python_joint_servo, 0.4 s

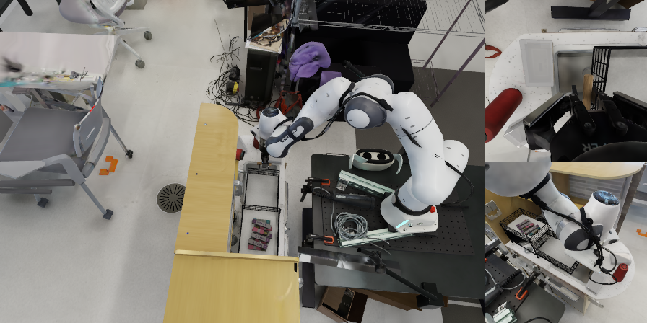R joints -33 51 9 -104 -2 152 -27, 566 -227 90, 0 13 -99, -4 99 13, 29. Camera 572 594 1469, 6 -51 -86, -99 -12 0
arm.servo_j([-0.571, 0.892, 0.155, -1.818, -0.034, 2.650, -0.470])
arm.gripper.move(0.029)

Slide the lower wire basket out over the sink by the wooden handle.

arm.servo_j([-0.584, 0.894, 0.166, -1.817, -0.045, 2.645, -0.451])
arm.gripper.move(0.028)
